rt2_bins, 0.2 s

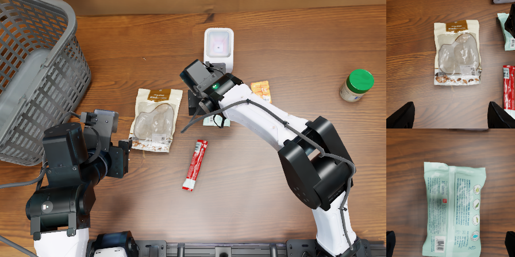R 401 17 76, 39 -2 -92, -1 -100 2, 97. L 235 242 241, 64 -11 -76, -17 -99 0, 59. Camera 24 34 915, 34 5 -94, 0 -100 -5

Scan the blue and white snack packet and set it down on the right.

0 130 128 118 128 128 128 9 128 128 128 128 128 128 106
